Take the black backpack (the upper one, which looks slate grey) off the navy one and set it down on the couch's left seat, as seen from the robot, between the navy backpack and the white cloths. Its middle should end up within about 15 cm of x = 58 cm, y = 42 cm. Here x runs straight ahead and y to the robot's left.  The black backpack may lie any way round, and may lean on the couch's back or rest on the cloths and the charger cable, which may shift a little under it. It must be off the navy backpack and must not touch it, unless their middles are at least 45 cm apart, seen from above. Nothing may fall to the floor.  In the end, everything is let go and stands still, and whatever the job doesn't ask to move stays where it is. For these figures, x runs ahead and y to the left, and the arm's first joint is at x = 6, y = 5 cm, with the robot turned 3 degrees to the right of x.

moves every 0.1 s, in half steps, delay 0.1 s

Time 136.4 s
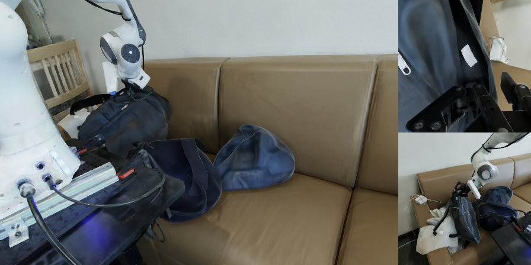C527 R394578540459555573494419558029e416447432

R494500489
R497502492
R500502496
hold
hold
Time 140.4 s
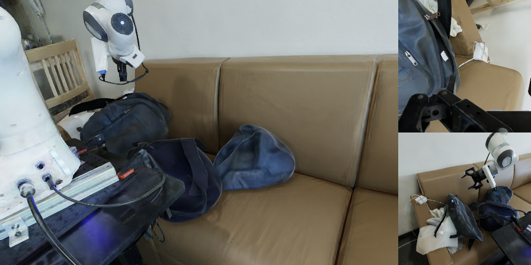C527 R399552522458554573495418558089e408425409

done
